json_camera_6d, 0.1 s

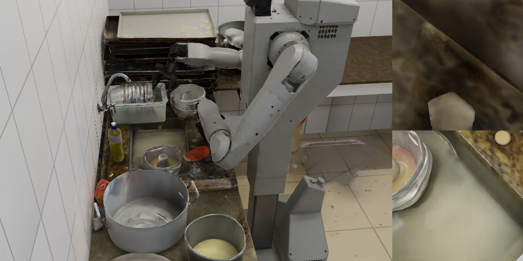R -174 -203 2228, -40 91 -9, -83 -31 46, 89. L 62 43 2244, 11 75 66, 66 44 -61, 21. Camera 1315, 0 -83 -56
{"right": {"position": [-0.174, -0.203, 2.228], "rotation": [-0.395, -0.261, -0.881, -0.829, -0.311, 0.464], "gripper": 0.089}, "left": {"position": [0.062, 0.043, 2.244], "rotation": [0.740, -0.501, 0.449, 0.664, 0.438, -0.606], "gripper": 0.021}}

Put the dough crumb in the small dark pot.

{"right": {"position": [-0.174, -0.203, 2.228], "rotation": [-0.395, -0.261, -0.881, -0.829, -0.311, 0.465], "gripper": 0.090}, "left": {"position": [0.065, 0.024, 2.223], "rotation": [0.738, -0.508, 0.444, 0.664, 0.429, -0.613], "gripper": 0.014}}
